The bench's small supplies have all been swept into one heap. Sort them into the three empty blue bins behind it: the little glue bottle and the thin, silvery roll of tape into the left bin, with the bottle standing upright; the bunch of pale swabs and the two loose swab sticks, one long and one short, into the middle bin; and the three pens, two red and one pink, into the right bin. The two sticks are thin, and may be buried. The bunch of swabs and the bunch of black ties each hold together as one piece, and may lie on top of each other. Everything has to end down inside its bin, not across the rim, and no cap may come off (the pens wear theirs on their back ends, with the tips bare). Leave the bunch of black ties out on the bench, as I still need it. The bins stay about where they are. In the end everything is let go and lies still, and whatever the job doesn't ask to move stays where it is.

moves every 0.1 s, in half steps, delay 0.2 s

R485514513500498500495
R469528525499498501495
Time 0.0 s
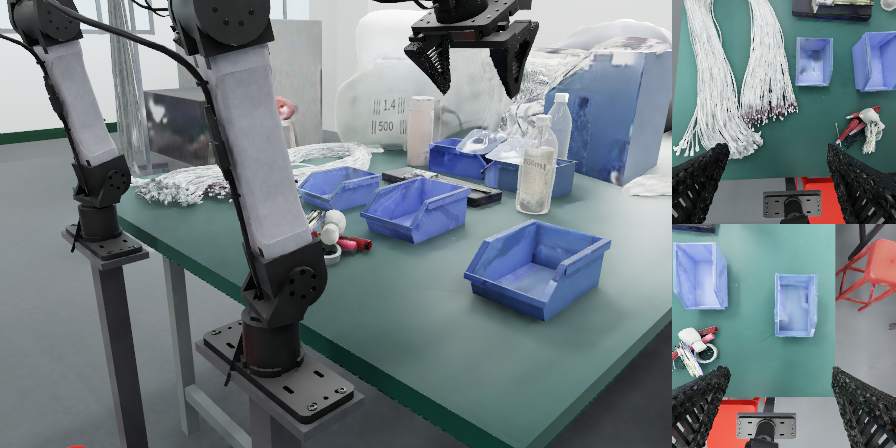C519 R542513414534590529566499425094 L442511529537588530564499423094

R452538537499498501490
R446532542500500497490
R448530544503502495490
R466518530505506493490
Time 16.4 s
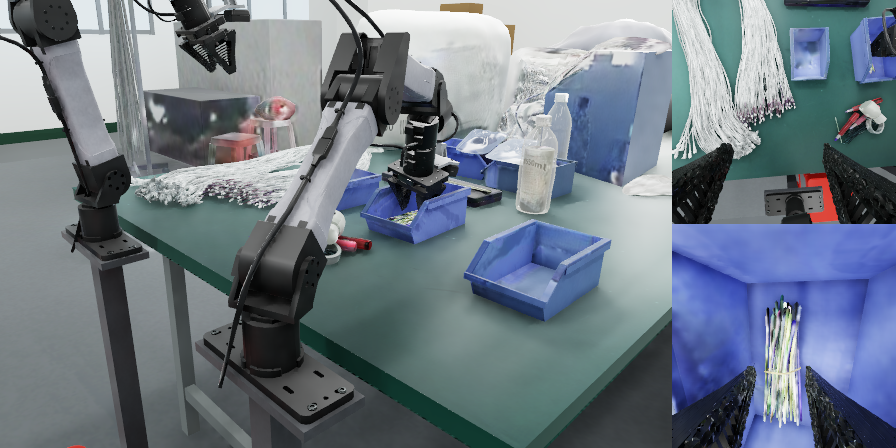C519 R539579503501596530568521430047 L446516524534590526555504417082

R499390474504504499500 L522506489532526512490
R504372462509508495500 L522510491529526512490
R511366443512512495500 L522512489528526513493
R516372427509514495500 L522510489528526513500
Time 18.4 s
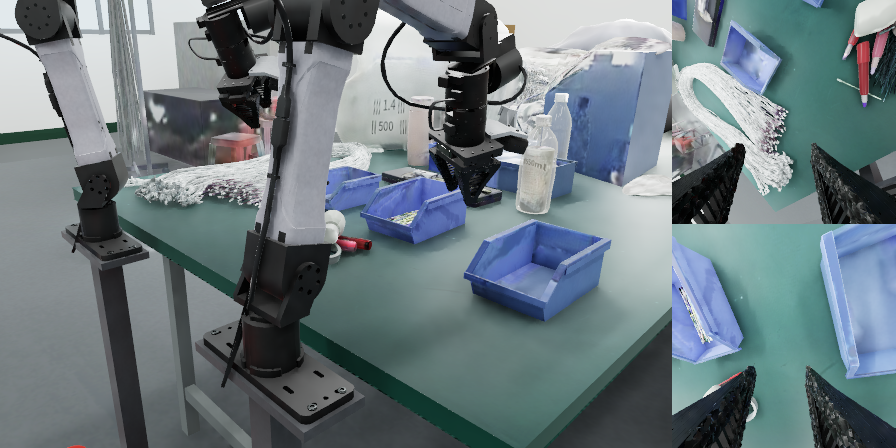C519 R549556446511596527535522409047 L467534500523587543473548417064

R523478408506518489500 L526526485521528521500
R520478411505516490500 L526526485521528521500
R512480441505510490500 L530530479523532525500
R505482472506502492500 L536532474525536528500
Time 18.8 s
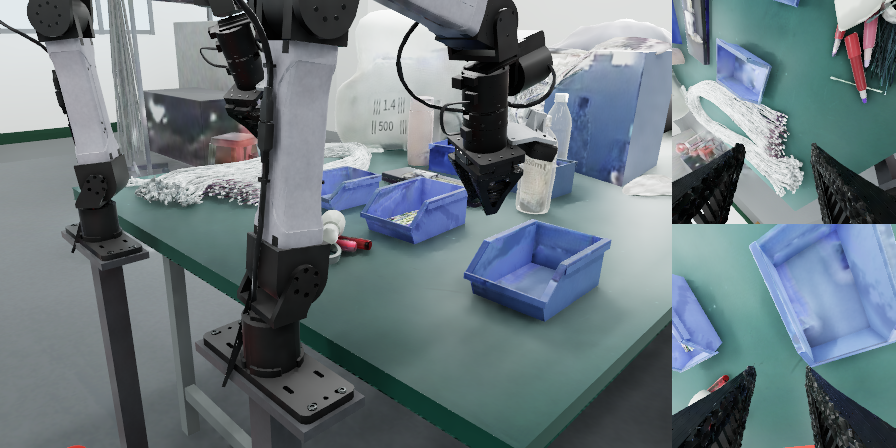C519 R553555432515596526525521405047 L470538496521587545458550424064

R495486491505498493500 L540534470526540533500
R495486497505498493500 L543530470525540531500
R495486497505498493500 L546522470525540528500
R495486497505498493500 L546516470525542528500
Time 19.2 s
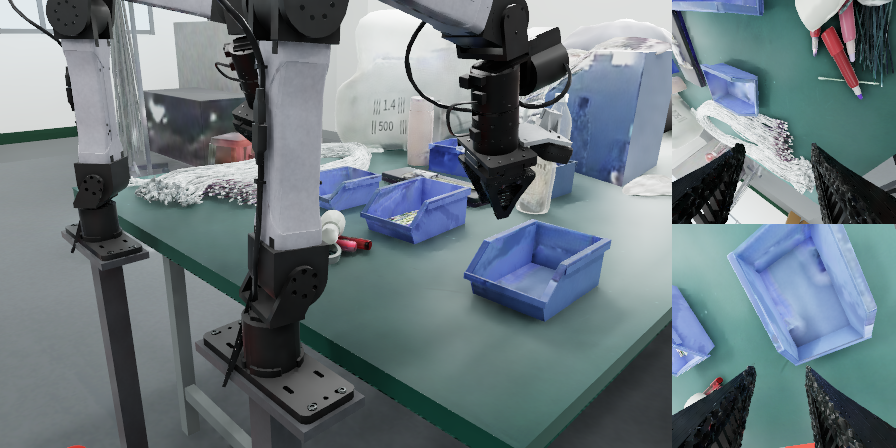C519 R555555428517595525522522405047 L476547489515586549434546440064

R497486497505498493500 L546518470525542531500
R501488499503500495500 L543520470525542534500
R501496499 L543522470523542535500
L537524470525542537500
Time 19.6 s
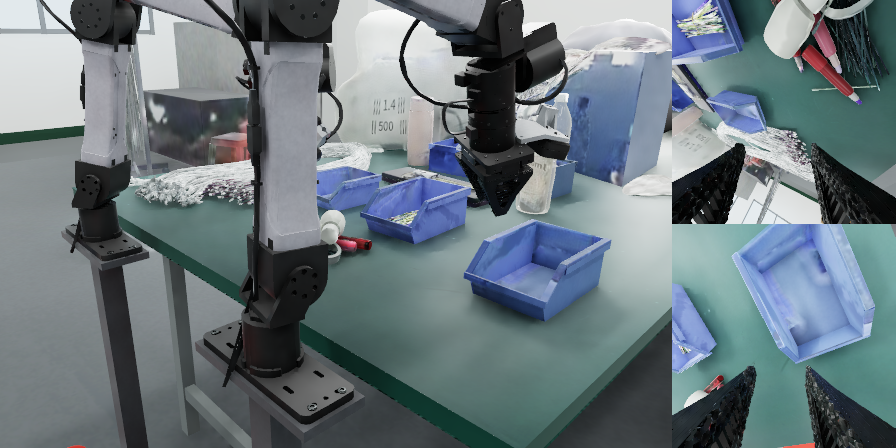C519 R554553427519594527523523405047 L483551483515584552420541456064

L532524469524542540500
L526526472526542544500
L511514485522532537500
L505510490520530535500
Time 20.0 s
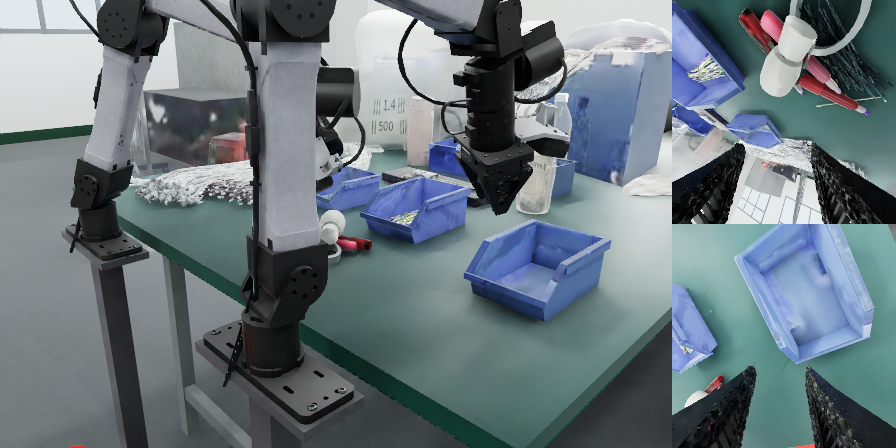C519 R554553427519594528523523405047 L491557476514582555408532476064

L502508493520528535500
L508508491520528535500
L499508496518522529500
L493508498518520529500
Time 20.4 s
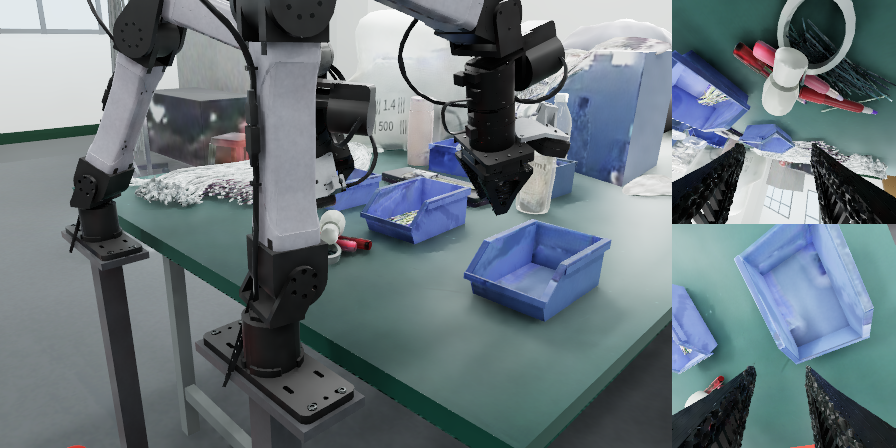C519 R554553427519594528523523405047 L495560472513581557403522490064

L491502502517518528500
L496502501515516526500
L494506500515516526500
L492506499517516525500
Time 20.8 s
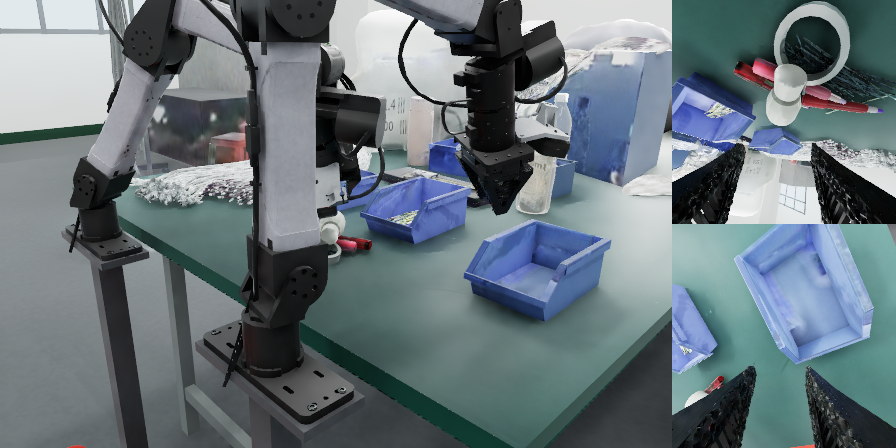C519 R554553427519594528523523405047 L498562469511580558401515499064

L492506499517516525500
L490504501517516525500
L490500506516512524500
L485498510514510519500
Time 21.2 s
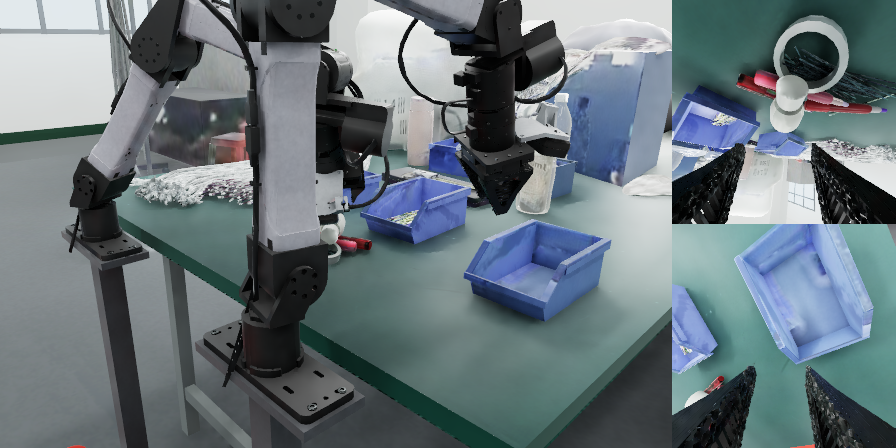C519 R554553427519594528523523405047 L499564467511580559401510504064

L484496512513508518500
L482496513513506518500
L482496513513506515500
L482496513513506515500
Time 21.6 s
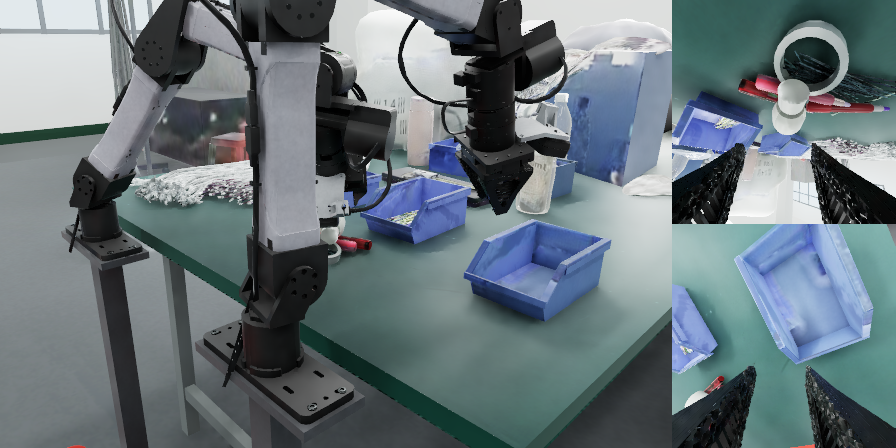C519 R554553427519594528523523405047 L500565467510580559401507507064

L484496512512504513500
L485498508508502512500
L491498505505502509500
L494498502
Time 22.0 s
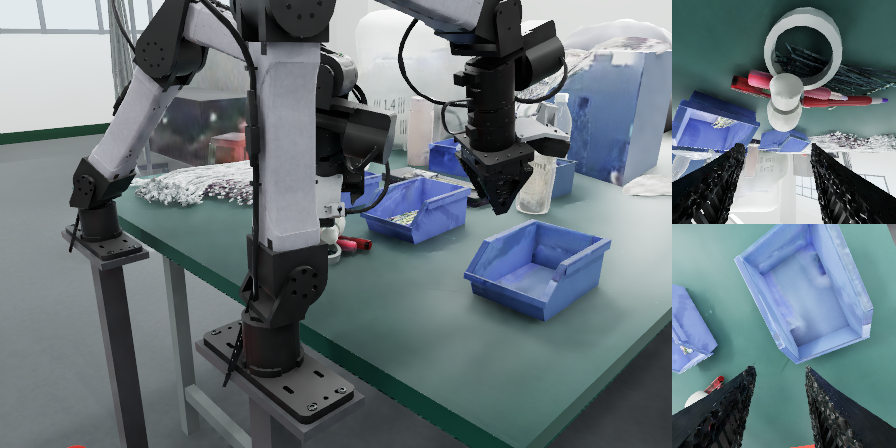C519 R554553427519594528523523405047 L499564468507577563400502509064

hold
hold
hold
hold
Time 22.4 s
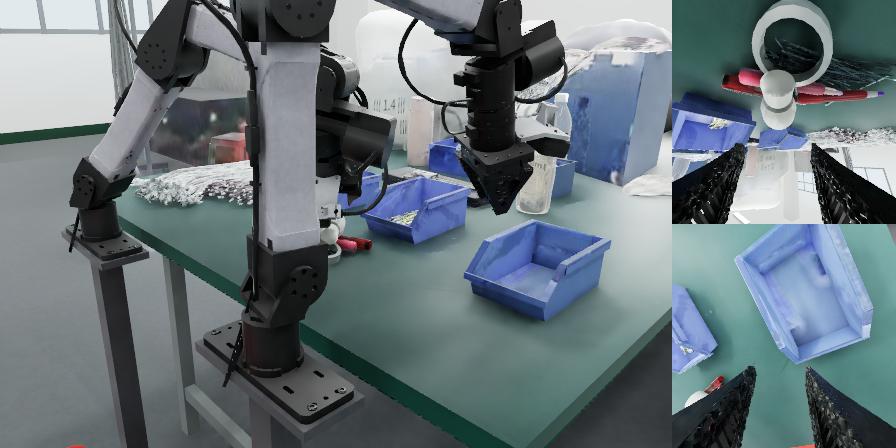C519 R554553427519594528523523405047 L498564469506577564400499510064

L503516503499498499500
L505532509497496497500
L505550514
L506562516
L509564516499496496500
L513556518498494494500
L513540515498494494500
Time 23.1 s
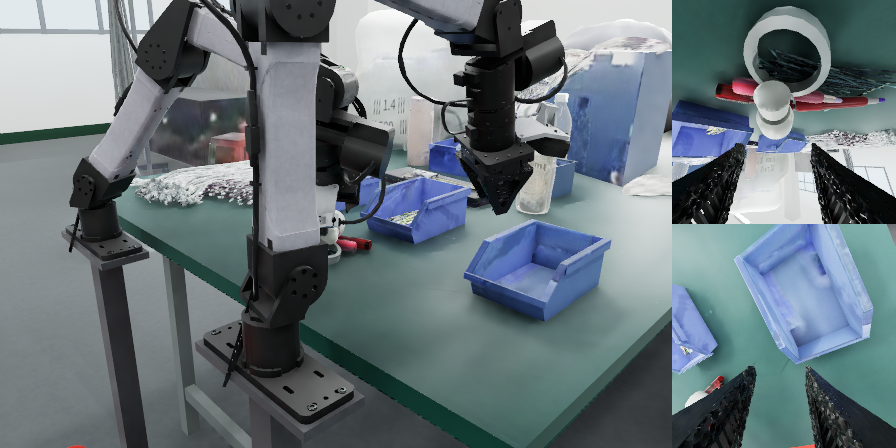C519 R554553427519594528523523405047 L497568469505576564401498510064

L510534515498496494500
L508534515498496494500
L506536516
L506536516
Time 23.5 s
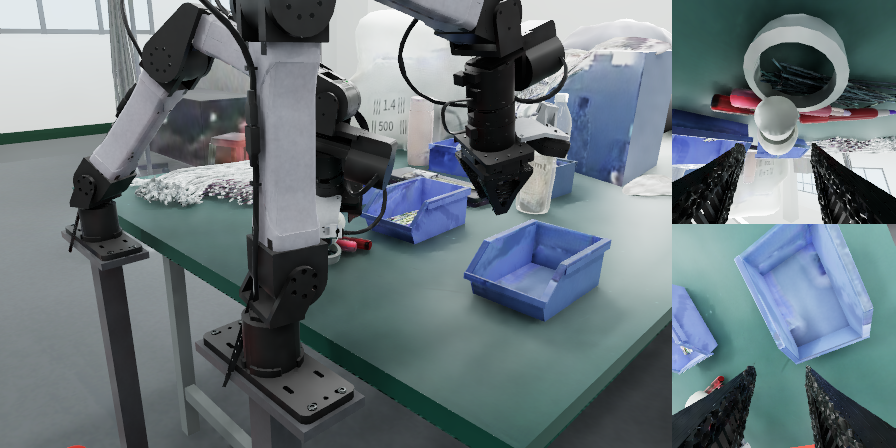C519 R554553427519594528523523405047 L498573470505577564400499509064

L509536516
L508536515
L506532513
L503526513
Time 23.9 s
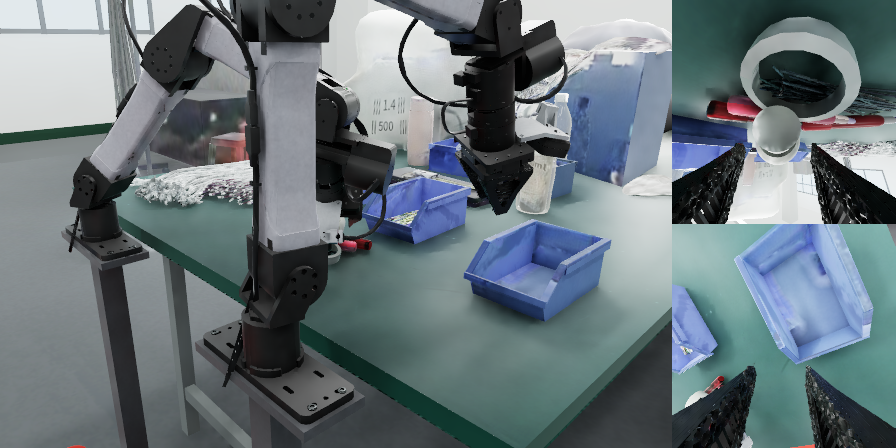C519 R554553427519594528523523405047 L498576471505577564400499509064

L503520513
L502520511
L502518511
L502518511
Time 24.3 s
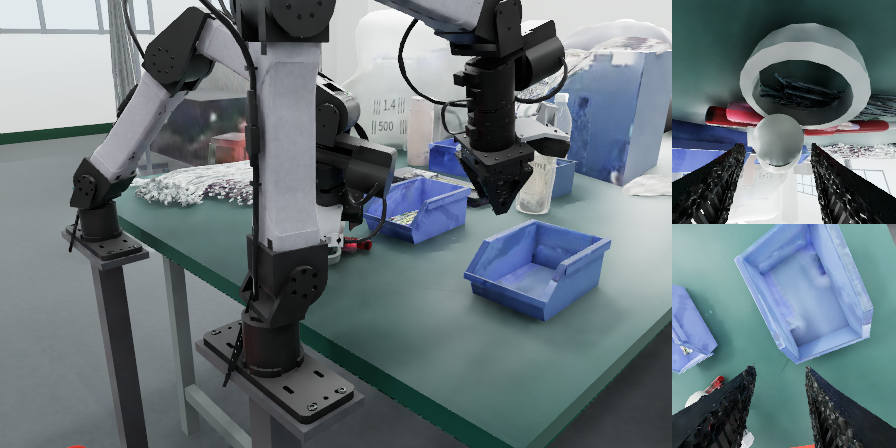C519 R554553427519594528523523405047 L498577471505577564400500509064

L504514510
L504508504
L503504500
hold
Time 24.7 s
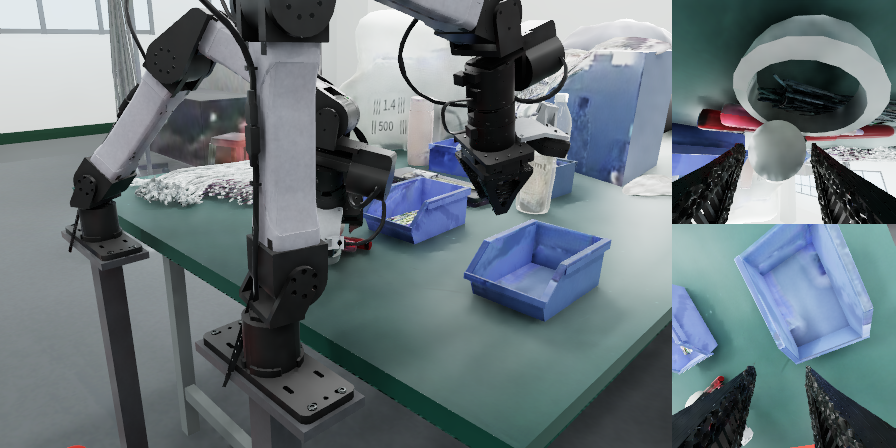C519 R554553427519594528523523405047 L499578473505577563400501507064

hold
hold
L497502500501502501495
L497502500501500501495
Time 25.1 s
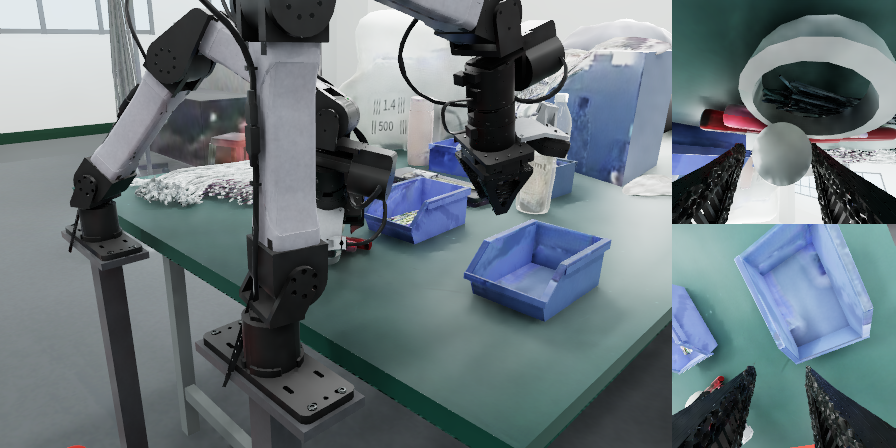C519 R554553427519594528523523405047 L499579473506577563400501507064

L499500499500500500490
L501498499500500500490
L501496499500500500490
L501496499500500500490
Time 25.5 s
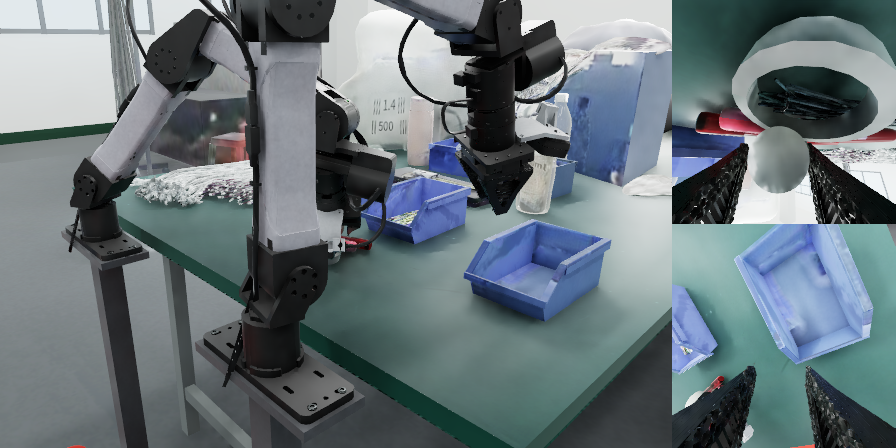C519 R554553427519594528523523405047 L499579473505577564400501507054

L501496499500500500490
L501496499500500500490
L501496499500500500495
L501496499500500500495
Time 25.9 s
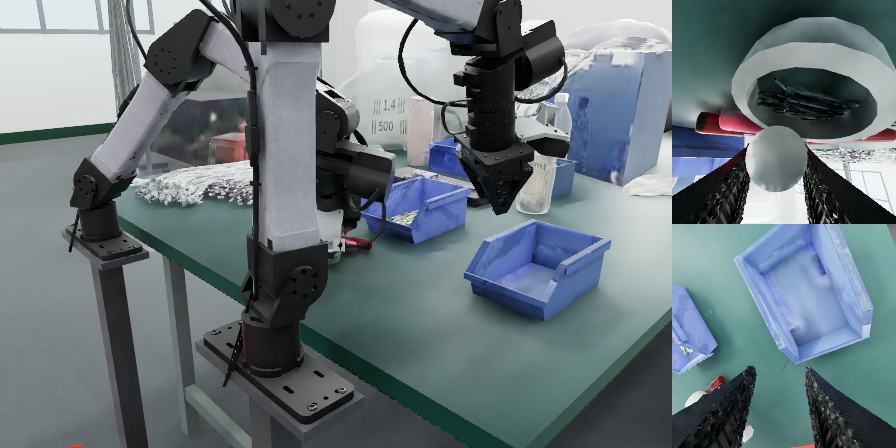C519 R554553427519594528523523405047 L499579473505577564400501507044

L501484499500500500495
L500472500500500500505
L500450500
L496430501
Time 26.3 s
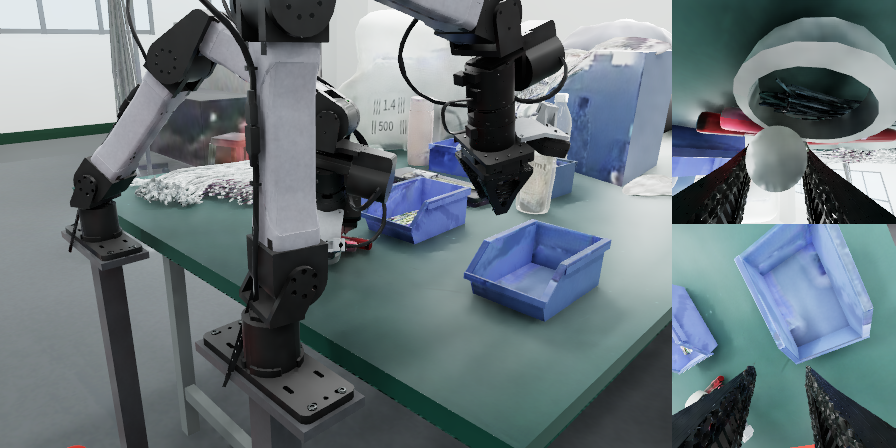C519 R554553427519594528523523405047 L499579473506577564400501507044

L494414502
L490404504
L487420503
L484438503
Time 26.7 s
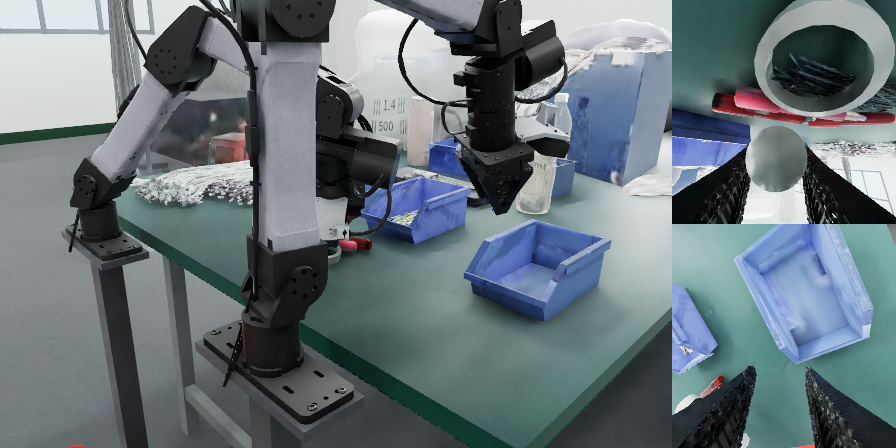C519 R554553427519594528523523405047 L500573472505577564400501507044

L484450503
L489454502
L491456502498500494500
L494456502498500494500
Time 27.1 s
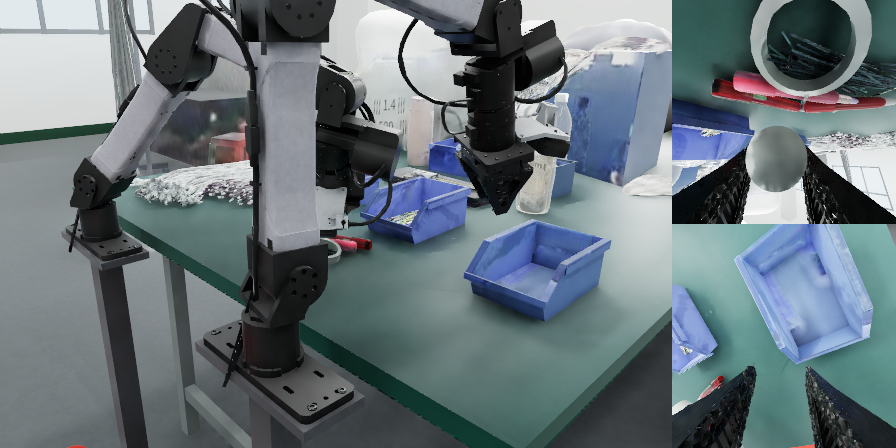C519 R554553427519594528523523405047 L499570473503576565400498507044

L496460501498500494500
L496472501
L499490499
hold
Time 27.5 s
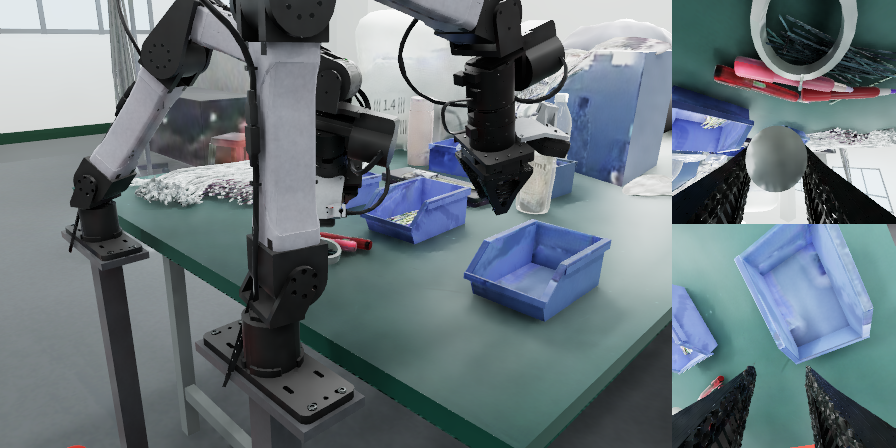C519 R554553427519594528523523405047 L499565473505577564400500507044

L501504499
L503504500
L504504499
L503504497
L503504497
L500506500
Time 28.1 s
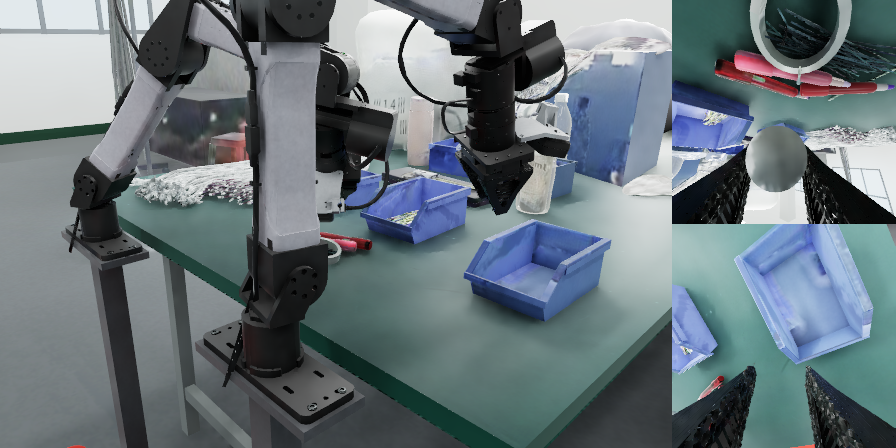C519 R554553427519594528523523405047 L498563473505577564400501507044

L500506500
L500506500
L499506499
L500504506499496493500
L501502513498490486500
L500500527496480474500
L503492540494472460500
L507482550492464448500
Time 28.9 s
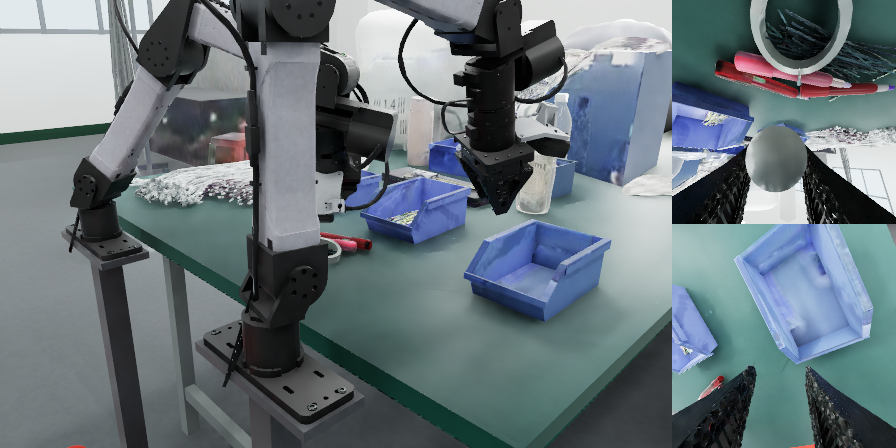C519 R554553427519594528523523405047 L498564473505577564400501507044

L514478552491462441500
L518480548490462440500
L520484547491462439500
L520486547490460440500
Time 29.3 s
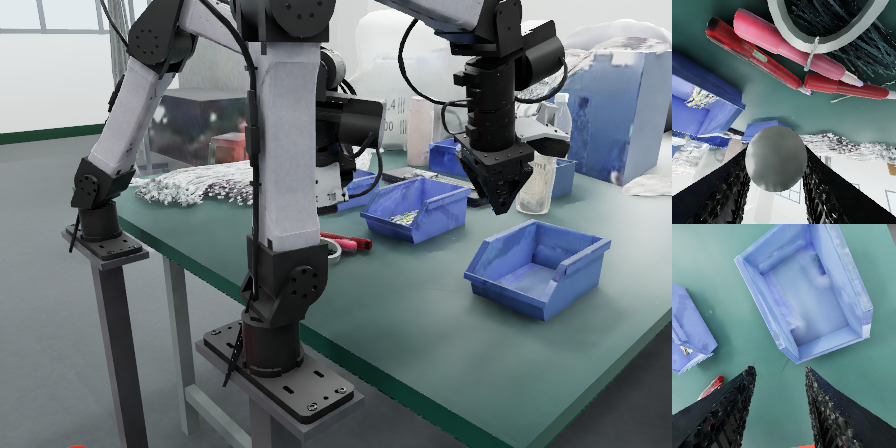C519 R554553427519594528523523405047 L496563480508578562402517492044

L521484548490460440500
L524482548488460438500
L523482547487460437500
L523482547487460437500
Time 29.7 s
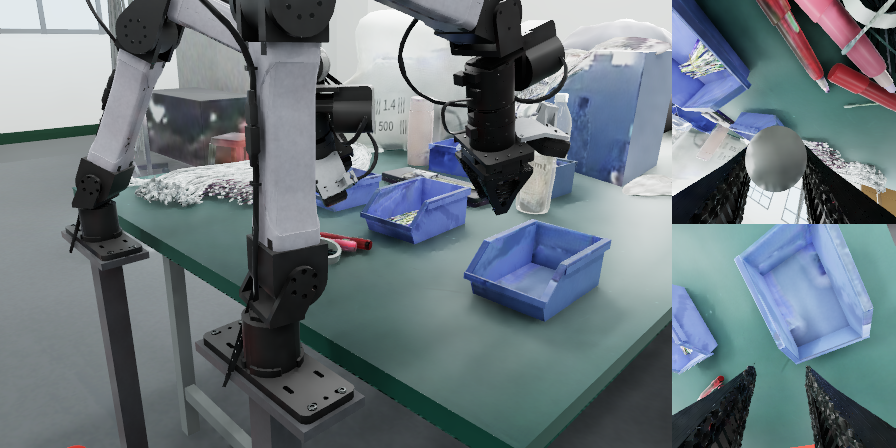C519 R554553427519594528523523405047 L496562488514578561410536475044

L523482547486460435500
L526482544483460435500
L526482544481462434500
L528482544480462435500
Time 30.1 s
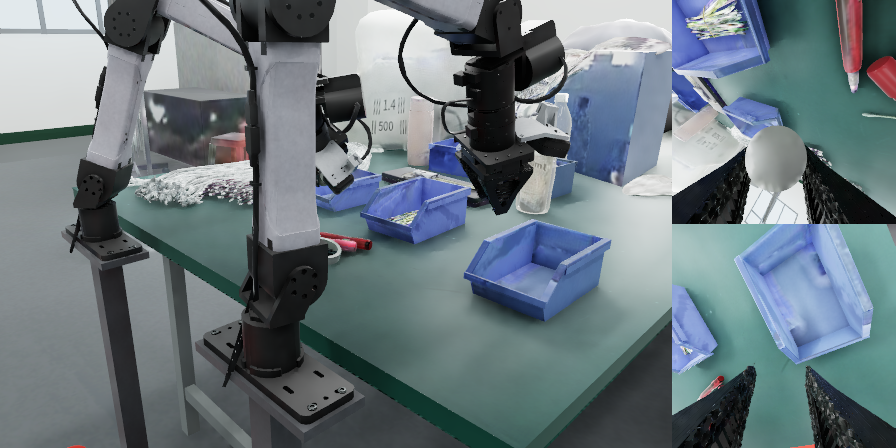C519 R554553427519594528523523405047 L495560496520577561427553456044

L528482544480462435500
L530480543479462433500
L530480543479462433500
L530478543477462432500
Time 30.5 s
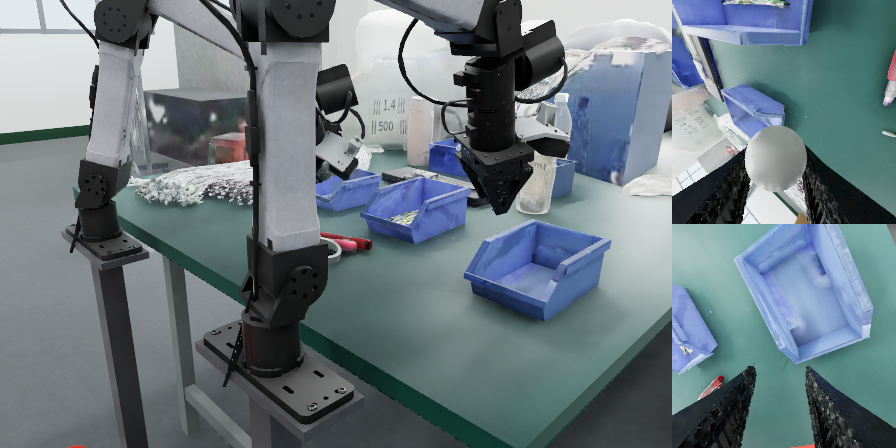C519 R554553427519594528523523405047 L495560504526577559448562441044

L531474544477462432500
L531474544476464430500
L533474546476464430500
L534474545476464430500
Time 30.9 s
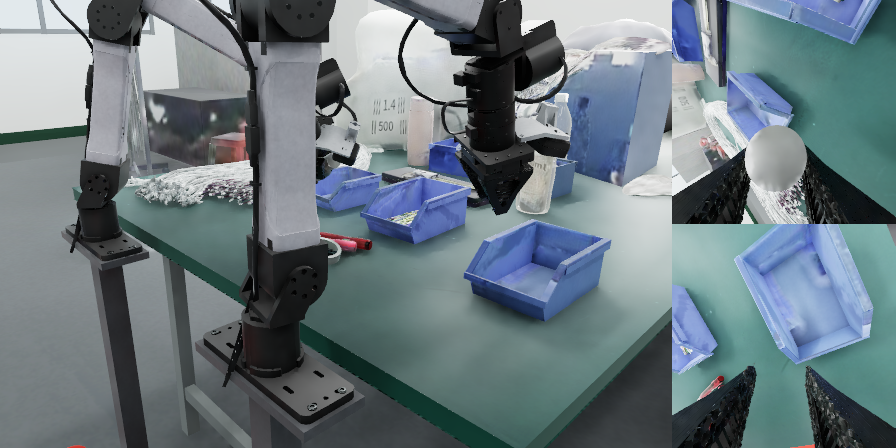C519 R554553427519594528523523405047 L495560511531576557473565429044

L535472546476466430500
L534470545475466429500
L535468546475466429500
L535464546475466429500
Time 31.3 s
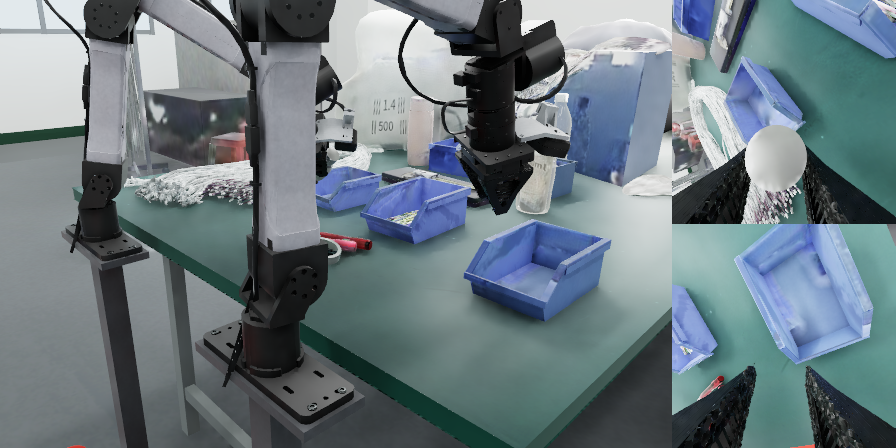C519 R554553427519594528523523405047 L495561518537575555499559420044

L538464546475466429500
L534466547475468429500
L534466547473468427500
L534466547472468429500
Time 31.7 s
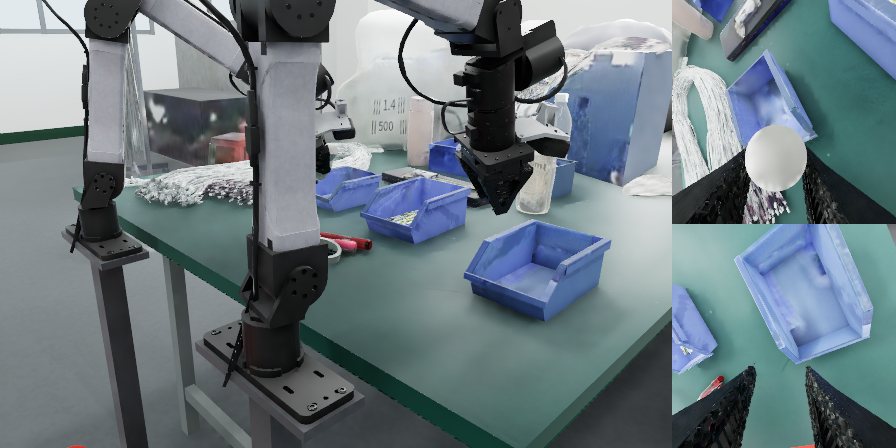C519 R554553427519594528523523405047 L495561525542574553524547415044

L537464548472470429500
L538468549473470427500
L535476546474472432500
L533480535481480445500
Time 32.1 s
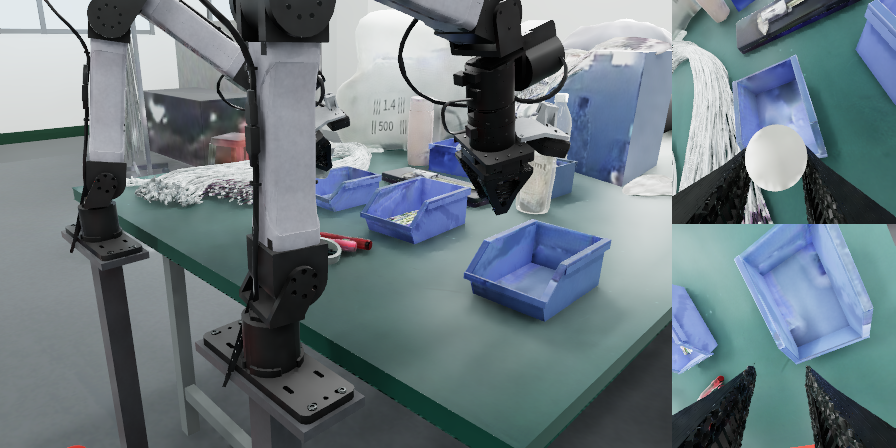C519 R554553427519594528523523405047 L495562532549571551547528416044

L535488525485486452500
L534498518488490460500
L529510517491492465500
L524512519493492468500
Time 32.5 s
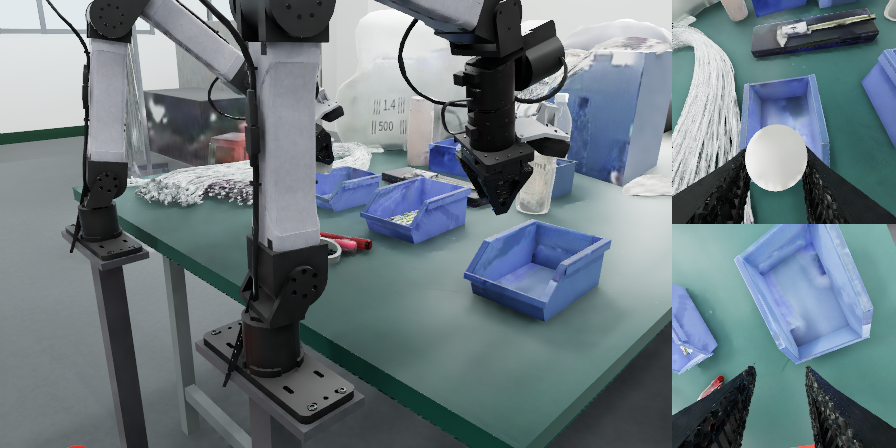C519 R554553427519594528523523405047 L496561536554567550557514419044

L524506519495492470500
L526502520496492469500
L526500520496492469500
L524502519496494471500
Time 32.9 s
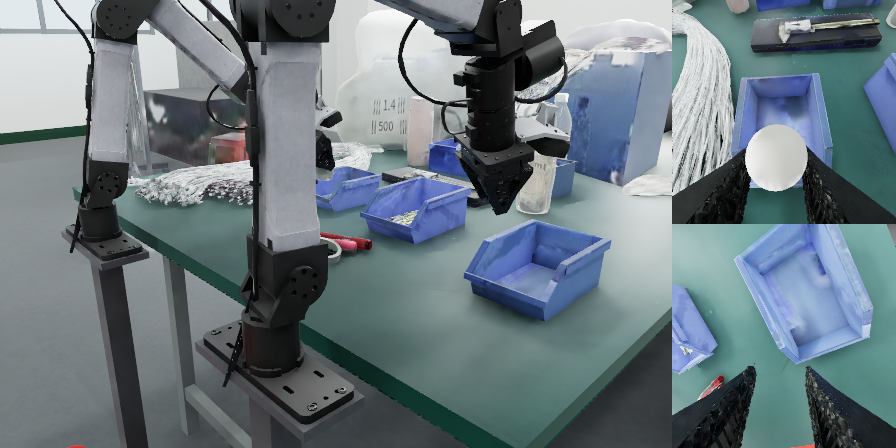C519 R554553427519594528523523405047 L496565537556567549561507421044

L522496516499496474500
L522492513500496476500
L522488510501498477500
L521488511500498479500
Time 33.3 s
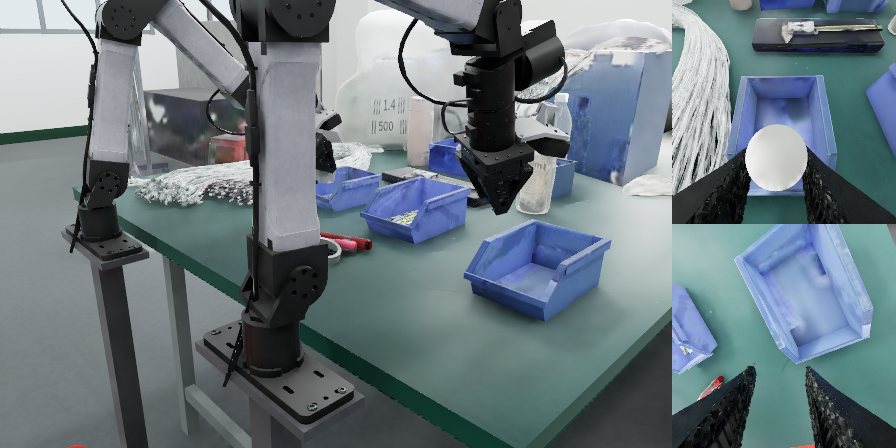C519 R554553427519594528523523405047 L497566538557566549563504422044

L519490510501498480500
L519490510501498480500
L519488510503498482500
L519484510504498483500
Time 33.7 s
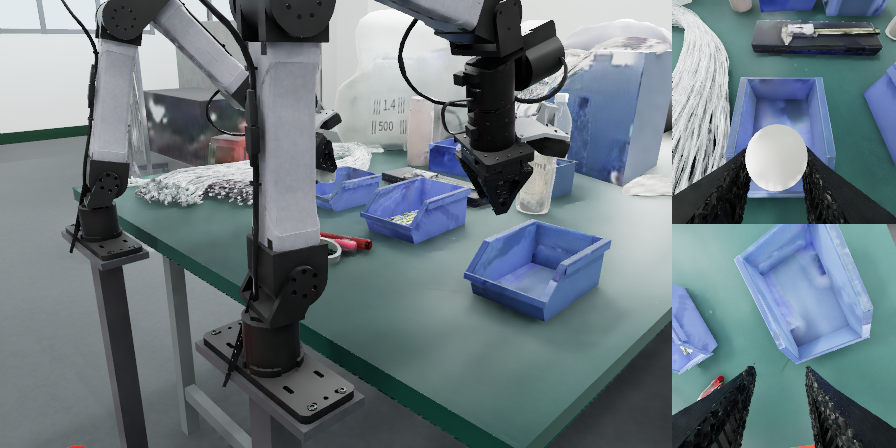C519 R554553427519594528523523405047 L497567538558565549563502422044

L519476510505500485500
L516476510507500486500
L511482506505500490500
L507488505503500495500
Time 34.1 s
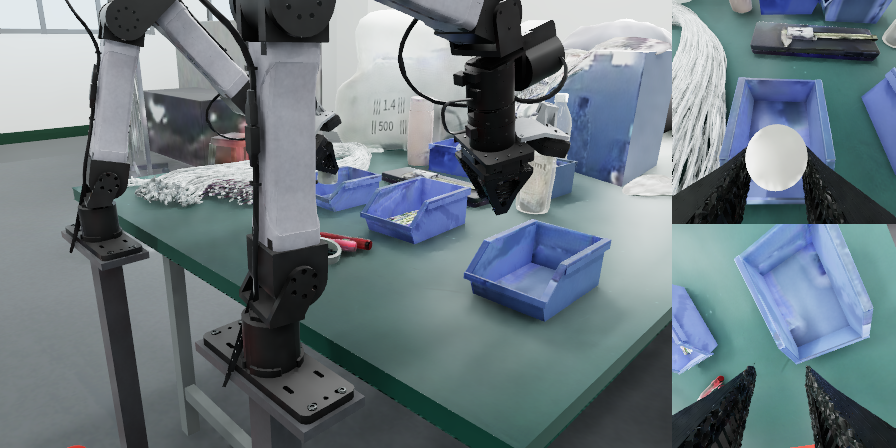C519 R554553427519594528523523405047 L498567539560563549564499423044

L501494501
hold
hold
hold
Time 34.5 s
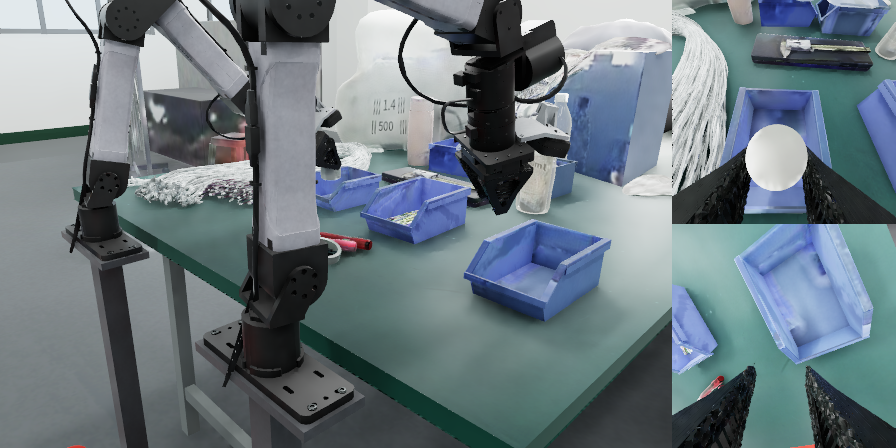C519 R554553427519594528523523405047 L500565540563560550564498423044

L496516498
L495530497
L495546497
L497550497
L499544499
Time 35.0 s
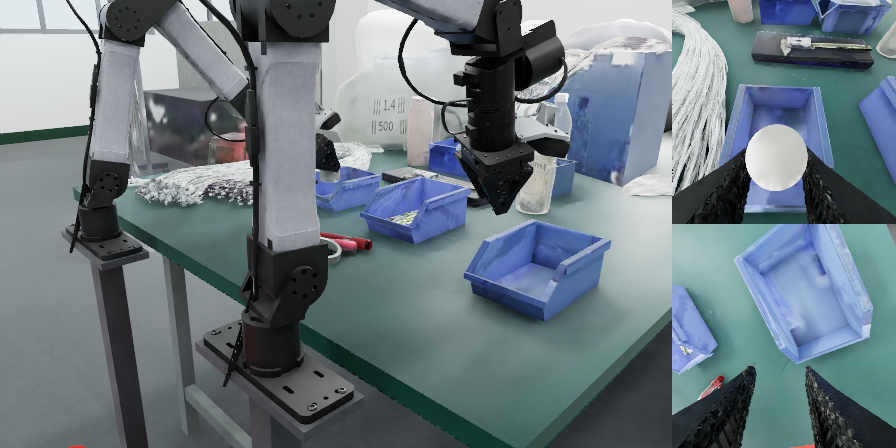C519 R554553427519594528523523405047 L499568539562560550564498423044

L503530500
L505518503
L505514503
L504516502
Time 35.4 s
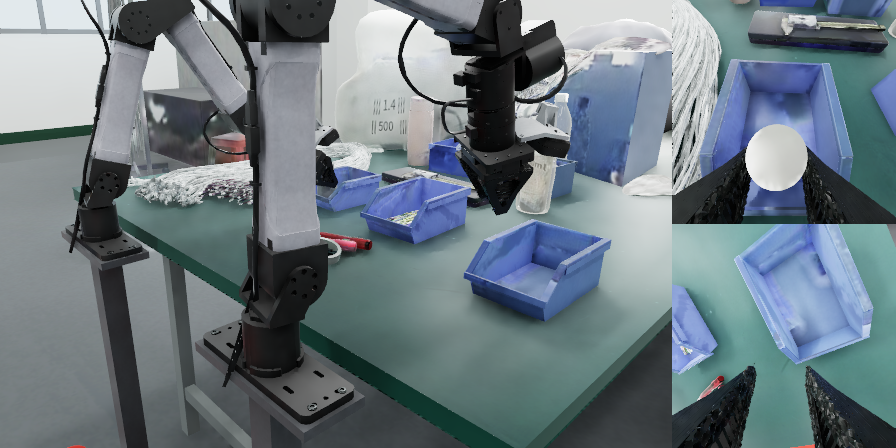C519 R554553427519594528523523405047 L498575538562561549564498423044

L503520500
L501520501
L503520500
L501512501
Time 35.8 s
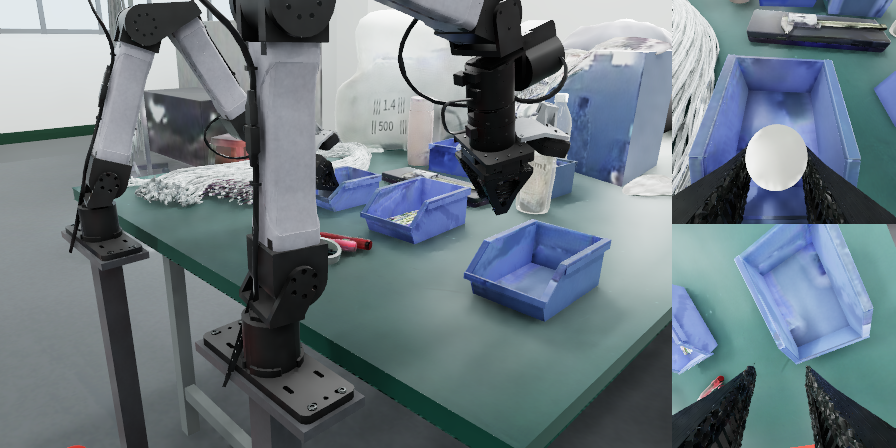C519 R554553427519594528523523405047 L498577539562560550564498423044

L501508501
L500508500
L499508499
L499508499
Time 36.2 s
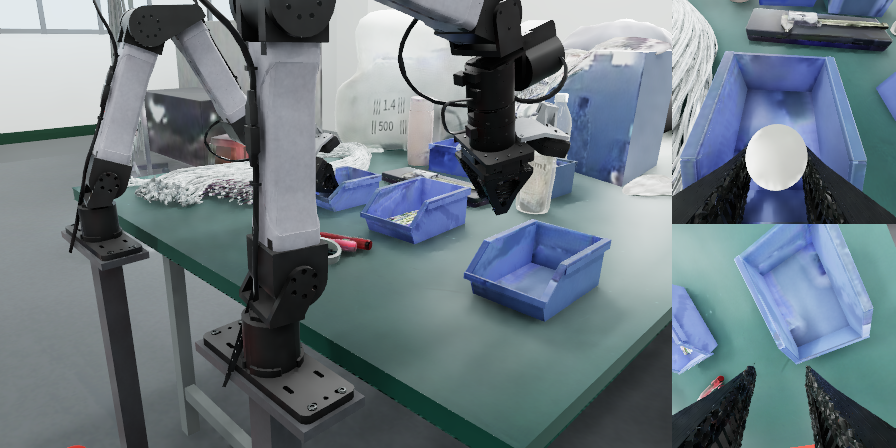C519 R554553427519594528523523405047 L498578539563559550564497423044

L499508499
L499506499
L499506499
L499506499
L499506499
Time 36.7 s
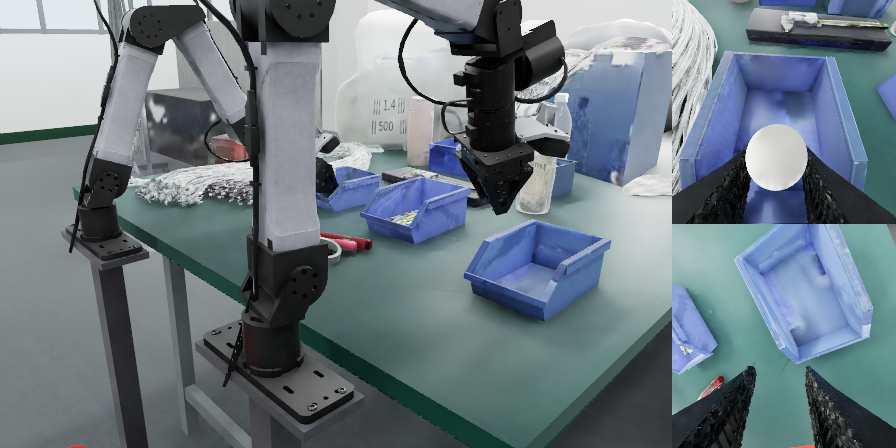C519 R554553427519594528523523405047 L499579539563559550564497423044

L499506499
L499506499
L499506499
L499506499
L499506499
R488502508497492500495 L499506499500500503514
R478504514496486498495 L499506499500500503514
R454508527489472496492 L499502499500500503509
R434512537486458496492 L500494497
R421514543482450495492 L499472499
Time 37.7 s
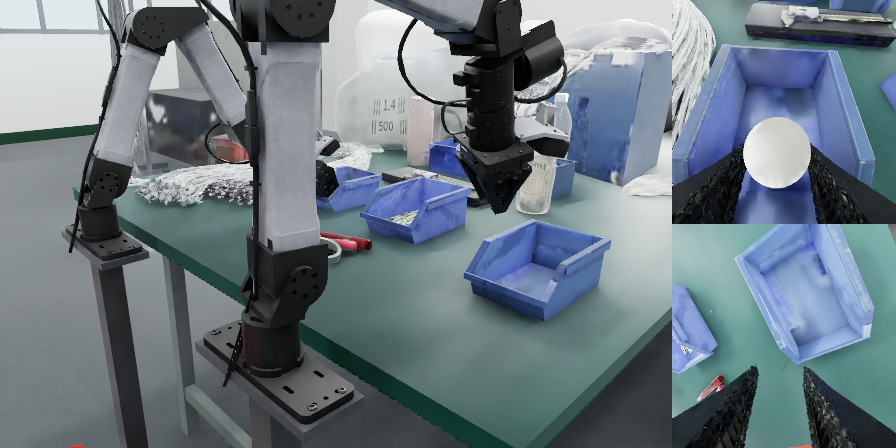C519 R554553428519594527525523406042 L498580539563560550564498423057

R421514538482448495492 L499448499
R430514530482454495492 L497420500
R439514522483460496492 L500392500
R445512516485464495492 L507368507503500495500
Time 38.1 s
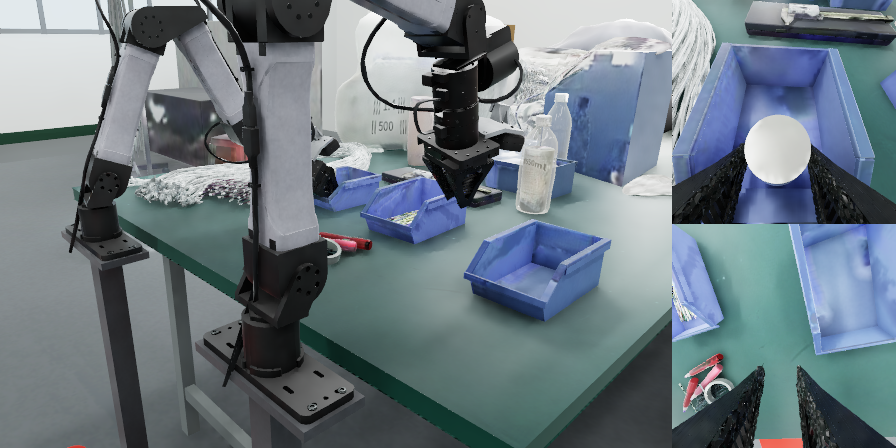C519 R543554436515595526547516413030 L498580538561561549564498423057

R461510508488474495492 L508392506503500495500
R458510507489474496493 L494404511502498496500
R457510511487470498500 L478412514499494501500
R448510517486466496500 L470400524500492500500
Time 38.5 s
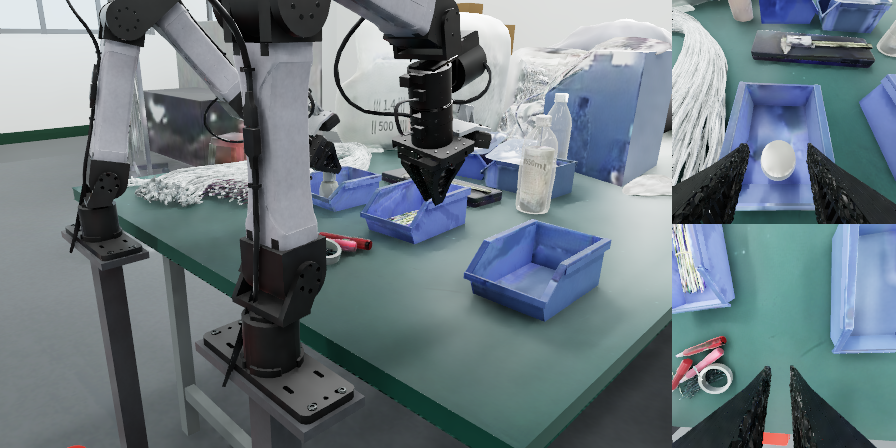C519 R536556441513596524561512421019 L498566539563560550564498423057

R443512521486464496500 L458392543502486496500
R445514519485464498500 L446404553503482495500
R446516518485464498500 L434424558502480496500
R440520523483458499500 L452446540500486497500
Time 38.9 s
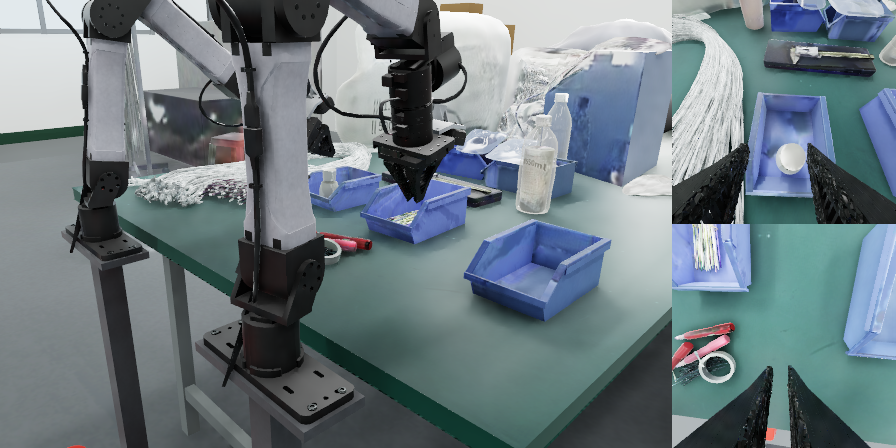C519 R527556445511597522574507433017 L493556544559561554568498427057

R433522530483452499500 L478452520502492496500
R430524535482448500500 L496452504503498495500
R430522538482448497500 L503448503505500493500
R431518542485448498500 L503446503505500493500
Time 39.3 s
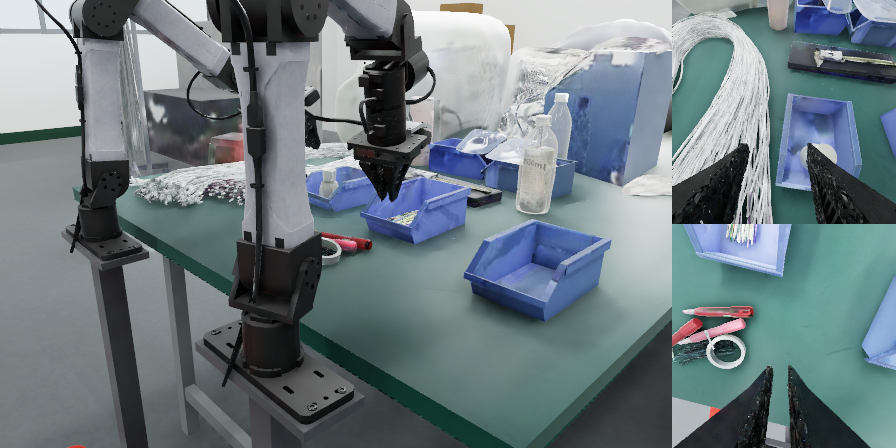C519 R517558450507598519587504450017 L486556549554563556573499431057

R432516544485446498500 L505446503506500492500
R454512530487462498500 L504450504506500492500
R459512526489464499500 L501468501503500495500
R460512522489466499500 L500490500
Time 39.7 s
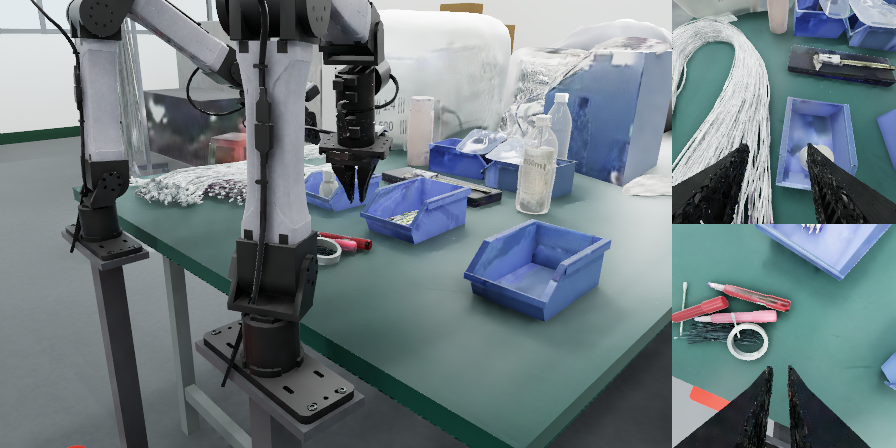C519 R507560456503599516596502471017 L487551549555561557573499431057

R457512527489466499500 L499506499
R466512519489474499500 L499508499
R472512514490476501500 L500506500
R475510511492478499500 L500504500
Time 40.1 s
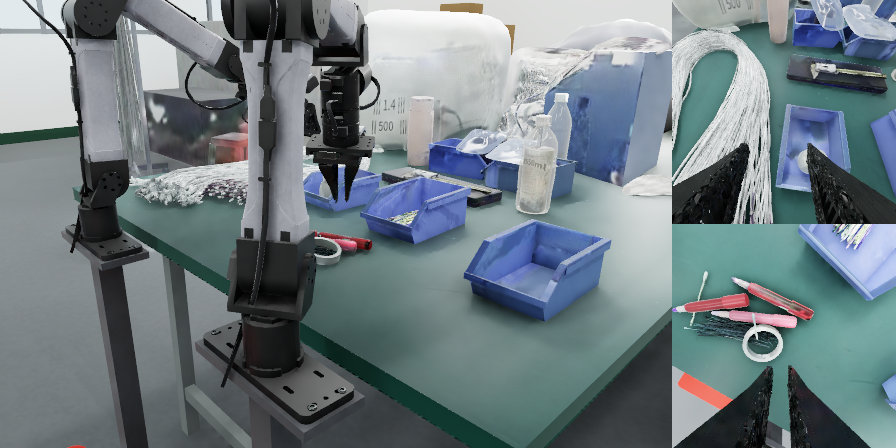C519 R501561460501599514599501487017 L487548549556560558573498431057

R474510513492478499500 L501504501
R471510512490480501500 L501504501
R475510511491482502500 L500504500
R477512510491482502500 L500504500
